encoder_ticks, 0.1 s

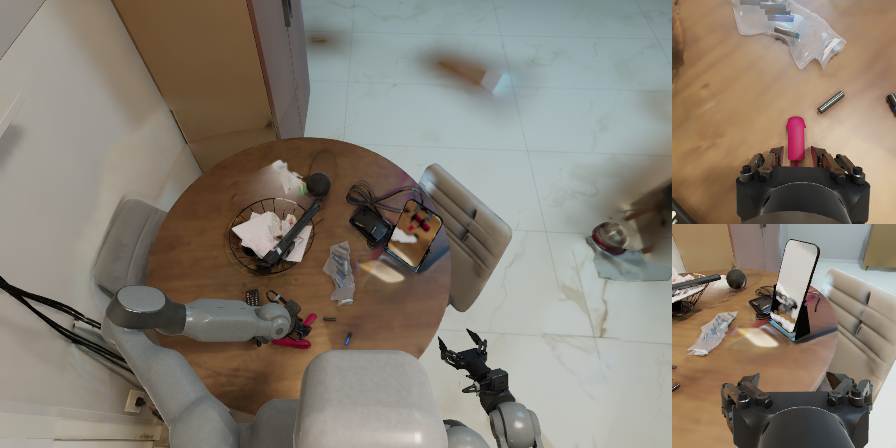R joints 43 -62 -107 139 41 -19 -16, 298 -330 179, 80 21 -56, 25 -97 0, 89. L joints -30 -46 106 -113 -104 22 -30, 371 122 14, 26 -23 -94, -65 -76 0, 39. Camera 19 -13 1325, 50 2 -87, 0 -100 -2
2542,1337,834,3629,2515,1833,1862,89,1710,1526,3251,759,864,2303,1705,39

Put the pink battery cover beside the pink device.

2542,1337,834,3629,2515,1833,1862,89,1716,1523,3253,767,868,2300,1707,37
